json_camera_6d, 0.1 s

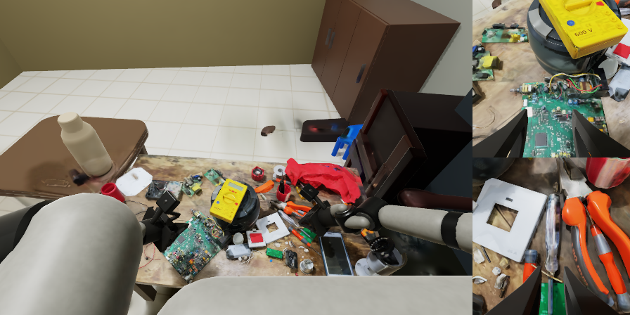R 220 209 766, -48 34 81, 71 -40 59, 19. L -157 181 662, 54 1 84, 70 56 -45, 39. Base. Camera 746, -1 -69 -72
{"right": {"position": [0.220, 0.209, 0.766], "rotation": [-0.519, -0.854, 0.044, 0.705, -0.399, 0.586], "gripper": 0.019}, "left": {"position": [-0.157, 0.181, 0.662], "rotation": [0.475, -0.829, -0.296, 0.697, 0.560, -0.447], "gripper": 0.039}, "base": [0.000, 0.000, 0.000]}

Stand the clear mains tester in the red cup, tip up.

{"right": {"position": [0.221, 0.208, 0.770], "rotation": [-0.511, -0.859, 0.048, 0.713, -0.392, 0.582], "gripper": 0.019}, "left": {"position": [-0.157, 0.181, 0.662], "rotation": [0.475, -0.829, -0.295, 0.697, 0.560, -0.449], "gripper": 0.040}, "base": [0.000, 0.000, 0.000]}
